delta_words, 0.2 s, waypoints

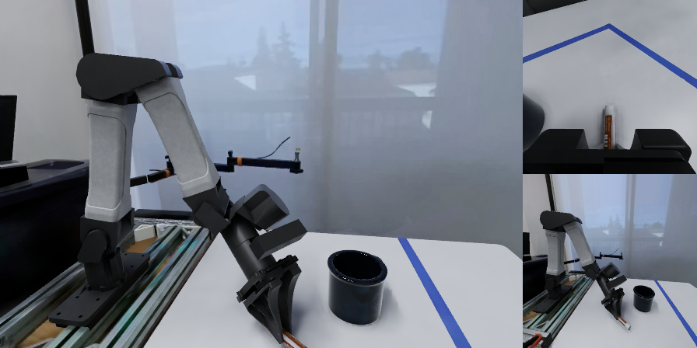R 28 387 397, 52 61 -60, -75 -1 -66, 14. Camera 403, 0 28 96, 100 2 0

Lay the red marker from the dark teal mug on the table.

R right 0 tipright 1 close 5
